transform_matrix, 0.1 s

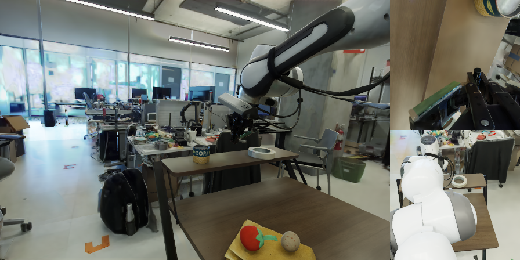R 867 98 212, 37 0 -93, 88 32 35, 12. Camera 277 547 371, 89 -42 -17, -42 -91 5
matrix: -0.294 0.881 0.370 0.867 0.949 0.316 0.002 0.098 -0.115 0.352 -0.929 0.212; gripper: 0.012

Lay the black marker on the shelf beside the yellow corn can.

matrix: -0.330 0.855 0.401 0.861 0.916 0.392 -0.081 0.120 -0.227 0.341 -0.912 0.213; gripper: 0.000
